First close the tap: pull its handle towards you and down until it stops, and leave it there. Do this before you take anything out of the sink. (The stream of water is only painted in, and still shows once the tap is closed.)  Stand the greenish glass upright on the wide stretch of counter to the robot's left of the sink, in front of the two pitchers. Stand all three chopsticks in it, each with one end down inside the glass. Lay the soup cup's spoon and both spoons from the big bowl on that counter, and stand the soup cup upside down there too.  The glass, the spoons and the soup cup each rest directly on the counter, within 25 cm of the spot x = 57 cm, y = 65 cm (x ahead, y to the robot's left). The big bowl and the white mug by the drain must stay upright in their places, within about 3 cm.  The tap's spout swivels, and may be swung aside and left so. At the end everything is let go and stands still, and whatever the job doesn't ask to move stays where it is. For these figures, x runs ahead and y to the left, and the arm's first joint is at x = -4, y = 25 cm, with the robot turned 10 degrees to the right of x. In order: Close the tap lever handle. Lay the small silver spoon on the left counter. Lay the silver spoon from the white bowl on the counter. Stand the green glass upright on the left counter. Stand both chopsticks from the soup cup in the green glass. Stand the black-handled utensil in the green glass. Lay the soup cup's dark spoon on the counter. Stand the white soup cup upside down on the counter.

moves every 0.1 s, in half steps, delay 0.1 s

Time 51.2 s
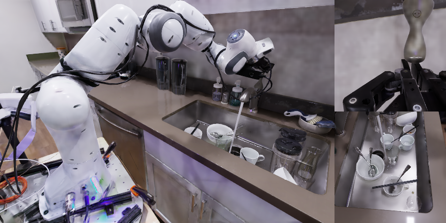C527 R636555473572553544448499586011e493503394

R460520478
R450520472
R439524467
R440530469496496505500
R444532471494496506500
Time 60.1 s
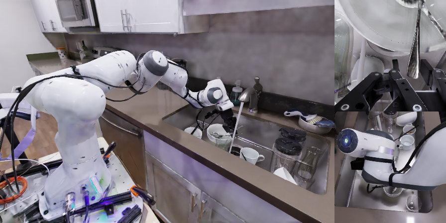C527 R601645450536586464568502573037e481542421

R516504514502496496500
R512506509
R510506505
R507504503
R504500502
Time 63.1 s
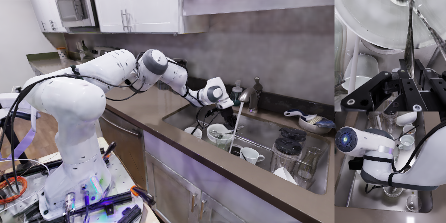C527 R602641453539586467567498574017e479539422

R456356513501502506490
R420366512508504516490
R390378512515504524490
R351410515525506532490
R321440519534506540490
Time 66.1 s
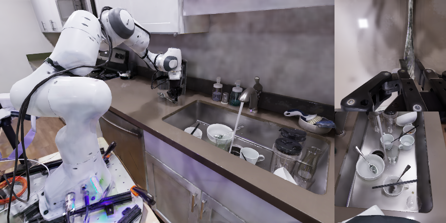C527 R514616511501600497574501567017e447502426

hold
hold
hold
R500500500500500500520
R500500500500500500520
R500500500500500500520
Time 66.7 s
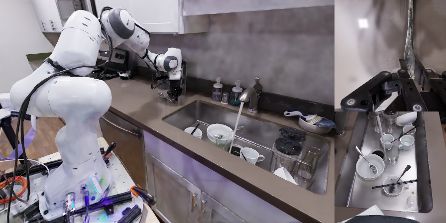C527 R514616511501600497574501567021e447502426

R501500502502500499511
R500500500500500500500
hold
hold
hold
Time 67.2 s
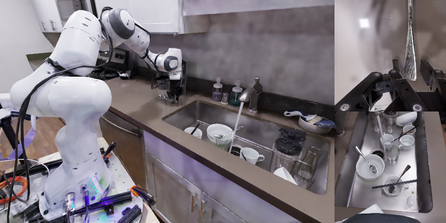C527 R514616511501600496574502567037e447502426

R508484486500500500487
R514468473500500500487
R541454441500496500490
R561442417500490500500
R594466401500478500500
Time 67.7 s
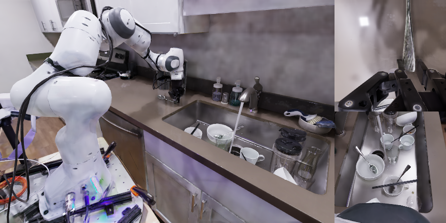C527 R519616507501600495575502566024e449502426

R615490398503468501500
R631518400503460498500
R638536407504454495500
R641556412502448487500
R646562424499442479500
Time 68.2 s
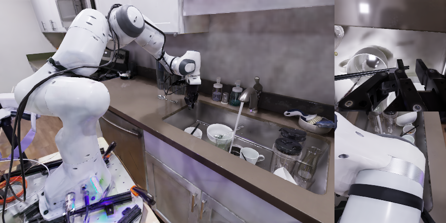C527 R542620487501600495563503578024e459502422

R649560433497434469500
R652556441495428461500
R648550450493424455500
R641544454491422451500
R620532465492428453500
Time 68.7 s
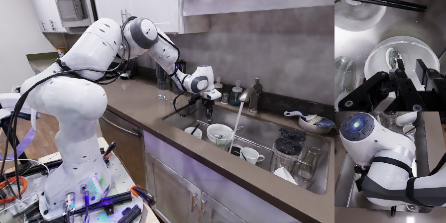C527 R571635471521598495530498595024e471511421

R602520474491434456500
R574504490495448465500
R553492502498458473500
R528480515498470482500
R514470522500478488500
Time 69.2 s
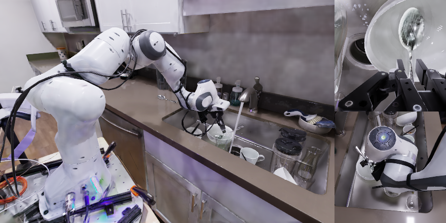C527 R588645462542591500501500600024e477521421

R505464527502484492500
R504462528503486493500
R502464527501488494500
R501464525501488494500
R499466522502490496500
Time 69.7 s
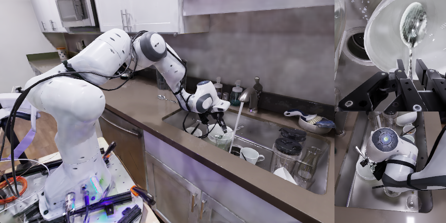C527 R589644463545589501496500600024e478521420

R497472514502494499500
R494482506
R493492497
R494500490
R494506490
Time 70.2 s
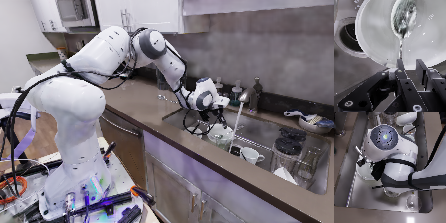C527 R590640466546589504492499600024e477519420

R496506493
R499502498
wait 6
R507516500
R513532499
R521544499
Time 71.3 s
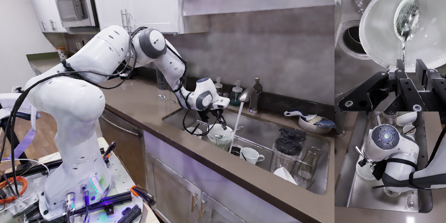C527 R589641465545589504493500600024e478519420

R526556500
R531558504
R533556508
R535552511
R535550514
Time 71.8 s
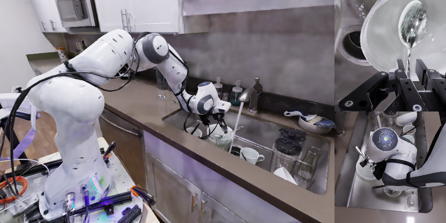C527 R591647463545589503494500600024e480523419

R536546516
R534544517
R528536515
R520528513
R515524512
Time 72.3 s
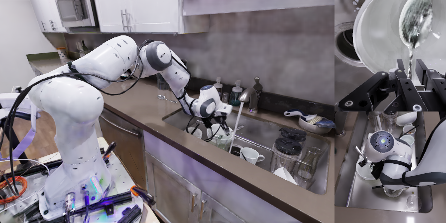C527 R595651464545589504493500600024e483529419

R511520510
R508520509
R507520507
R507518507
R506512506
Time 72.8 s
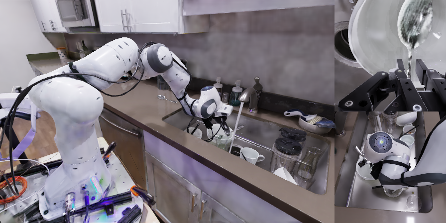C527 R596652465545589504493500600024e483532418

R505506504
R504500502
R503496501
R502494499
R501496497
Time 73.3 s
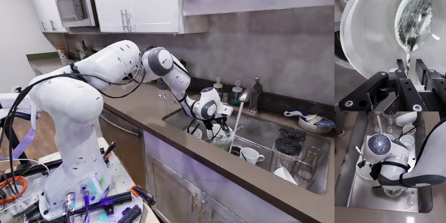C527 R596654466546589504493500600024e484534418

R498496497
R498498497
R498498497
R498498497
R498498497
R496498498
R496498498
R496498498
R496498498499500498476
R496498498499500498476
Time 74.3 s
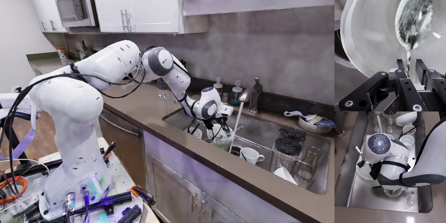C527 R597654466546589504493500600022e484534418

R494500499499500498480
R496500500500500500489
R496500500500500500494
R497500499500500500494
R497500499500500500494
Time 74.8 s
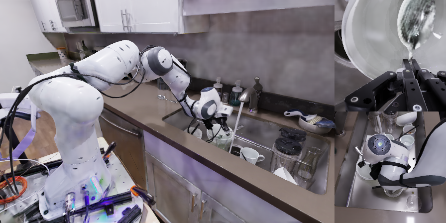C527 R597654466546589503493500600006e483534419

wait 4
R496478500
R490456499
R471420499
R452388499500502500494
R407378494498506501494
R365380492498512504494
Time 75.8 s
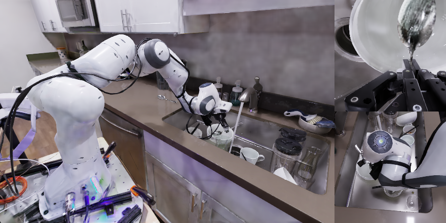C527 R593645466547588502493501600006e479526420

R333390486498514504494
R317398482496516505494
R311402476496518505494
R314402474497518507494
R319402474497518507494
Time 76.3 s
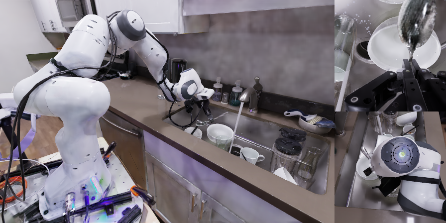C527 R566627466547588496502504600006e455504424

R324402478497518507494
R325402484498518508494
R328402492498518508494
R330406511502520511494
R334410528503522512494
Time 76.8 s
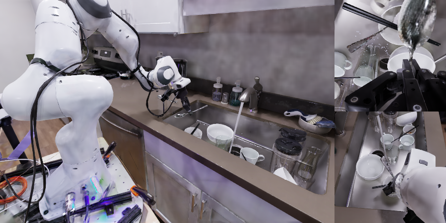C527 R533612463543589487514507599006e428488418

R342424563509526518494
R351434590514530522494
R372450624520534528494
R389460651525536532494
R407474680528538537494
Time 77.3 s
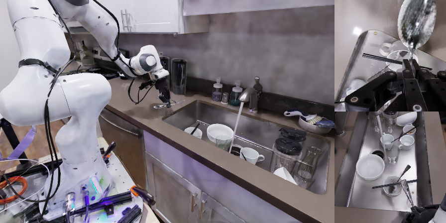C527 R502604472530594485531506595006e416480408

R421488695532540539494
R434498704532540539494
R442506706529542539494
R471530681523536533494
R497554658519528526494
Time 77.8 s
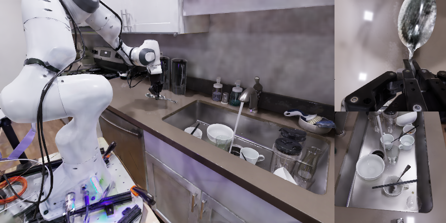C527 R484603500503600498554500584006e422483413

R520564612512518516494
R534566578505510508494
R529554555503504505494
R518542548
R510524546505498504494
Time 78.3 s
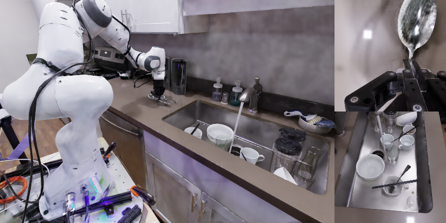C527 R485614512495600503563501578006e428493423

R507510545507498503494
R508502542507498503494
R508502540507498503494
R507502538506498501494
R507502538506498501494
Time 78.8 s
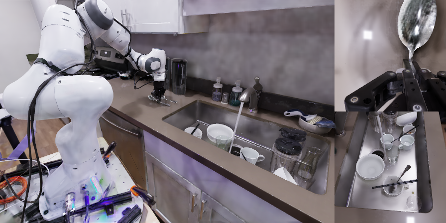C527 R485616513495600503563501577006e428496424

R508502535
R506502529
R503504520
R499502510
R497504502
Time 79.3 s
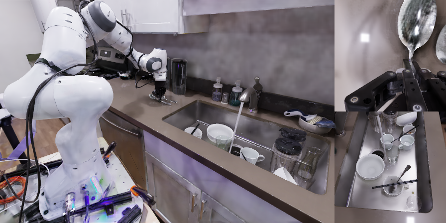C527 R487616517494600505563499577006e430497425

R500500500500500500494
hold
hold
hold
hold
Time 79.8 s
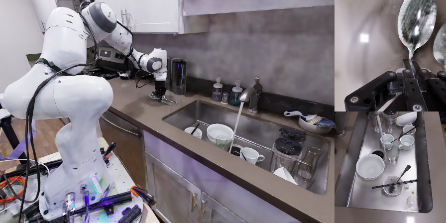C527 R487616518494600506563499577006e430498426

hold
R498496497500500500518
R498492497500500500518
R498470497500498500517
R499448494500498500507
R496430472500472496500
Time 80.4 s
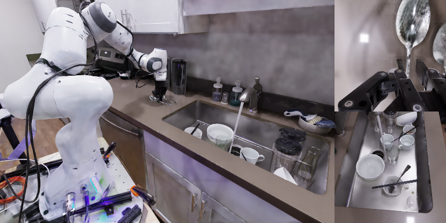C527 R487616518494600506563499577024e430497425

R495416447502446492500
R493428417502422487505
R486446394502408485505
R482464380504400483506
R477478376506396482500
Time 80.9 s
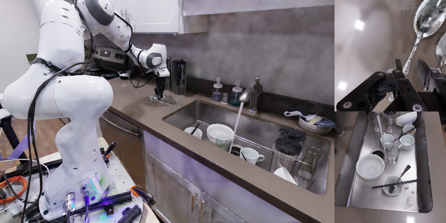C527 R489609512498600506530495595029e430490420

R475484372506394482505
R476484371507392484500
R496486361507392484500
R511488352509392485500
R548496343510404486500
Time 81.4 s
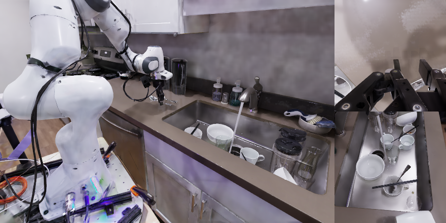C527 R491610493505600508466494594034e433479409

R576500338511414488500
R601502345513436490500
R617504359513454494500
R624506378514474496500
R633508391514484496500
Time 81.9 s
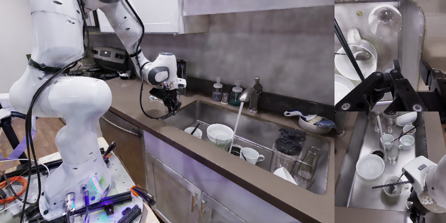C527 R511615466506599514430494571034e446473399

R638512400514492496500
R643516404511494495500
R652522410510496494500
R655528413508496495500
R655534415508496497500
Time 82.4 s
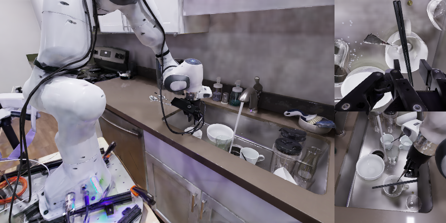C527 R539618445507597522428490568034e461475395

R659536418508496497500
R658536421508498497500
R659534422508498497500
R639530435506498499500
R619526449505496497500
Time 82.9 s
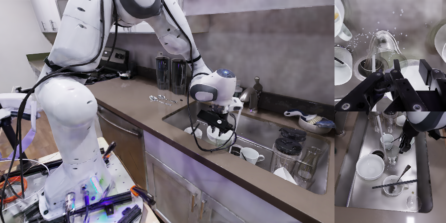C527 R567625426508596526428487568034e478484392

R589518468505496497500
R563512484
R537504498
R520498506
R508494509
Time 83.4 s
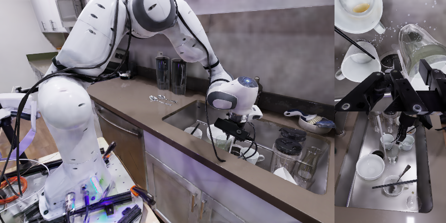C527 R582629419508596528428486568034e488492390

R503490508
R500490504
R501490502
R501490502
R498492501
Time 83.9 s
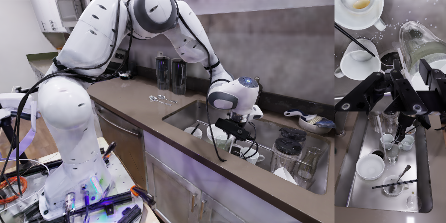C527 R583629420508595529427486567034e488493390

R497492499
R497494499
R496494498
R496494498
R496494498
R496494498
R494496499
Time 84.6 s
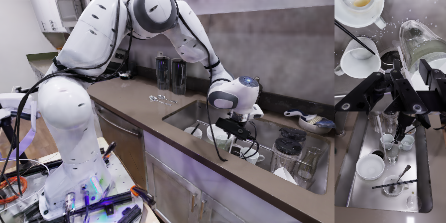C527 R583628420509595529427486567034e488493390

R493498497
R493500497
R495502496
R496502498
hold
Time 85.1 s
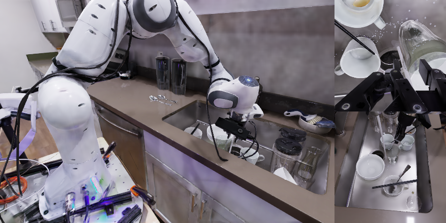C527 R583628420508595529427486567034e488492390

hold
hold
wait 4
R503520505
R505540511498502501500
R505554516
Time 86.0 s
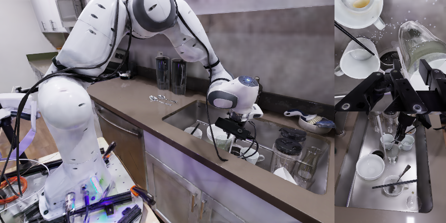C527 R582628420508595529427486567034e488492390

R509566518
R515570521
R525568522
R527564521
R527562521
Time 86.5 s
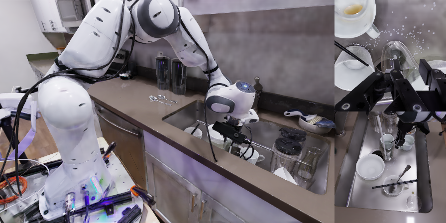C527 R580636422506596528427485567034e490496392

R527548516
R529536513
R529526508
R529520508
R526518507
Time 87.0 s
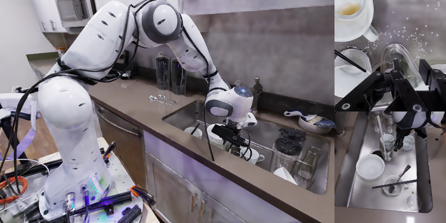C527 R580640423506596527427485567034e491500393

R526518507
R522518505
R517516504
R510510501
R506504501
